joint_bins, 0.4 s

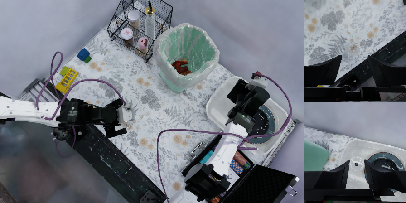R joints 5 135 124 -23 -9 -5, 636 -232 152, 79 21 -57, 25 -97 0, 51. L joints -51 66 51 -38 -4 -11, 180 88 142, 43 -42 -80, -64 -77 6, 88. Camera 188 -95 963, 18 16 -97, 66 -75 0

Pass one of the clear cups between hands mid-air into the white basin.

129 128 128 129 129 128 108 126 132 123 135 125 130 248
